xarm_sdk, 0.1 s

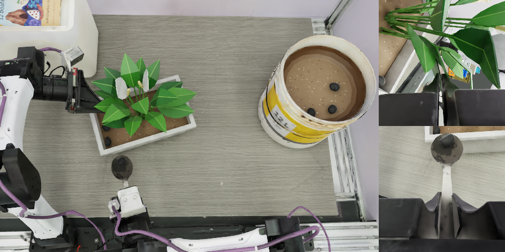R 92 111 192, 86 28 -43, 29 -96 -4, 15. L 327 184 228, 8 -93 -37, -4 -37 93, 0. Camera 3 0 1054, 31 -4 -95, -1 -100 4
right.set_servo_cartesian([92.3, 111.0, 192.1, -174.3, -64.3, 11.7])
right.set_gripper_position(144)
left.set_servo_cartesian([326.5, 183.9, 228.0, 111.6, -4.0, 3.5])
left.set_gripper_position(0)

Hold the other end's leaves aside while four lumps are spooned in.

right.set_servo_cartesian([117.7, 135.7, 192.2, -181.3, -61.5, 18.2])
right.set_gripper_position(0)
left.set_servo_cartesian([326.7, 184.1, 227.8, 111.6, -4.1, 3.5])
